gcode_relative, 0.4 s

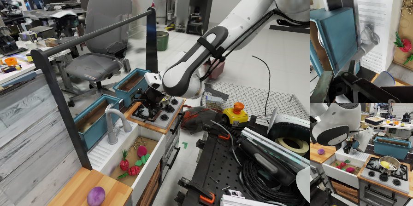R 659 -63 154, 51 37 -78, -84 0 -55, 90. Camera 282 445 695, 39 -70 -60, -87 -49 0

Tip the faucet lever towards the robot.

G91 G1 X0.7 Y0.1 Z0.0 A0.0 B0.0 C0.0 S89.6
